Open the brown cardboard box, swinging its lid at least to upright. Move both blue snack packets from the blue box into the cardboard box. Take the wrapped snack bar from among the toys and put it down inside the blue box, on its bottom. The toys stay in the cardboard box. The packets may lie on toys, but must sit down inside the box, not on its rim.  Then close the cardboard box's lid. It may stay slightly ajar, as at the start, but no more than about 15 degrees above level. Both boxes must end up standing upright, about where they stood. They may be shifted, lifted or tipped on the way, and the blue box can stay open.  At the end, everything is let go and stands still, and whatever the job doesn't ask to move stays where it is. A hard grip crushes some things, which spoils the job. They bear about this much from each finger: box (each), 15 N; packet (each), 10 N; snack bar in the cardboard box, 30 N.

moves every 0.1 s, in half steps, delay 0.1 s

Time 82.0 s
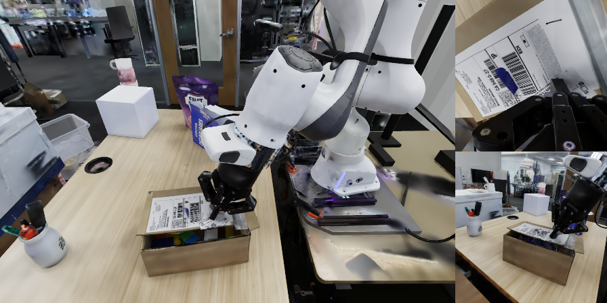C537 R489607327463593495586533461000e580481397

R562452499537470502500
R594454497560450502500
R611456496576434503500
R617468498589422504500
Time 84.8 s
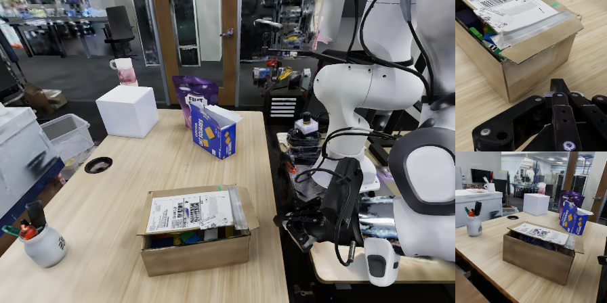C537 R523611327431557545555500584000e583483376

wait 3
R493504500
R486512500
R469528500500498500500
R453544496
R440550491
R434554485
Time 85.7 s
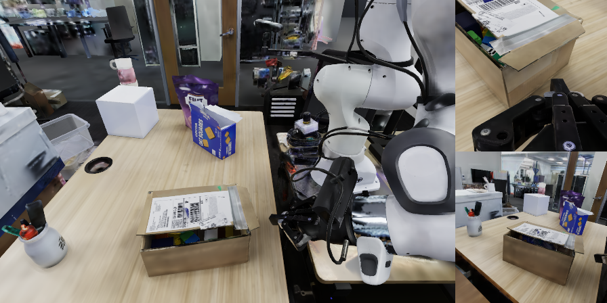C537 R520611328432557546555499583000e582484376

R440538483
R448520482496496500500
R463496484496494500500
R475474487496494500500
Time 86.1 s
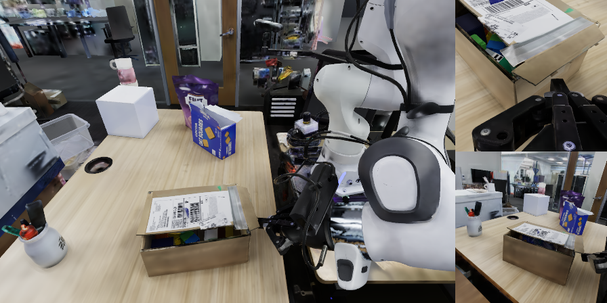C537 R513614328432556547556499583000e579485372

R480450497496494500500
R480426509496494500500
R477404533
R478392557
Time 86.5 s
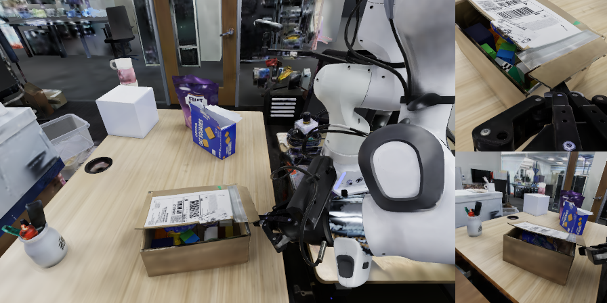C537 R510607326431557545554500584000e581483377

R478394585
R479402602
R479422621
R478438633
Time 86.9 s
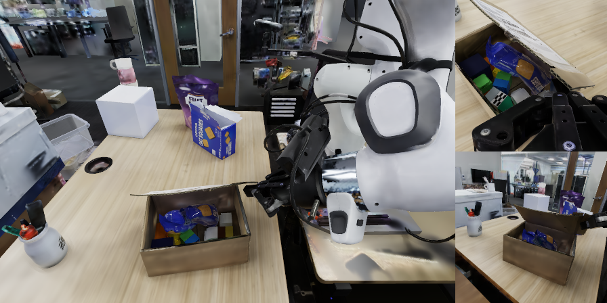C537 R506592335431557545554500584000e587481394

R480458634
R478472630
R484486601498494503500
R488498573498494503500
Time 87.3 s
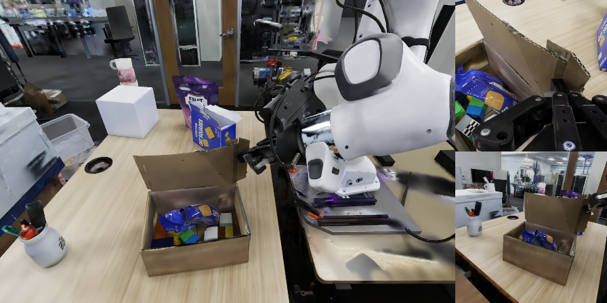C537 R503584356433558547556498583000e595482413

R493502538498492503500
R492506516498492503500
R491506506498492503500
R490506501498494503500
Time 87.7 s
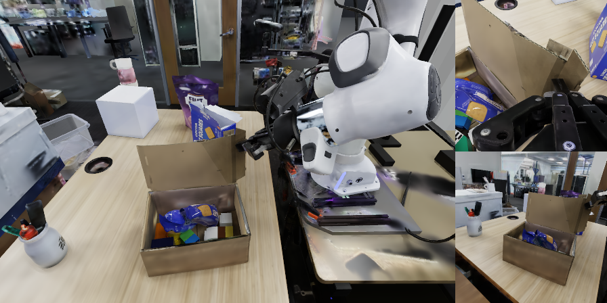C537 R503584360433558546556499583000e598484420

R488506500498494503500
R487506499498494503500
R490504501
R494502501
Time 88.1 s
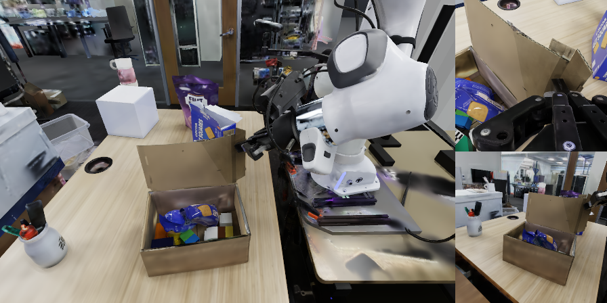C537 R502585360431557544554499584000e599484420

hold
hold
hold
hold
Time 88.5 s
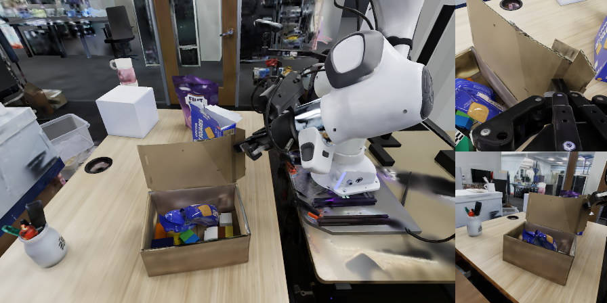C537 R502585361431557544553500585000e599484420

hold
hold
hold
R491504487499498494500
R483504475497492489500
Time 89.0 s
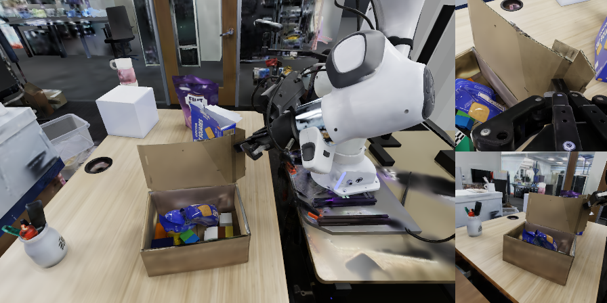C537 R502585360430557543553500585000e599484420

R459508441494482475500
R435510415494472464500
R406518401493462451500
R389528398492454441500
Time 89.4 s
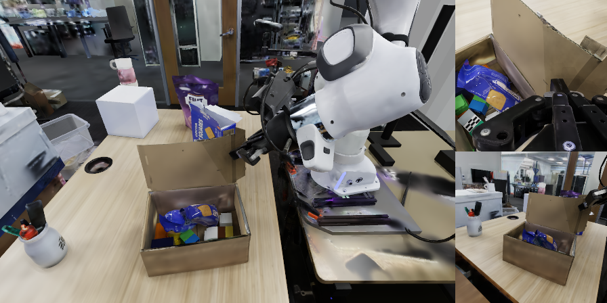C537 R498585352432566533543500590000e597484419

R381544411493450432500
R403538437497462448500
R405540445499460450500
R426536452500468462500
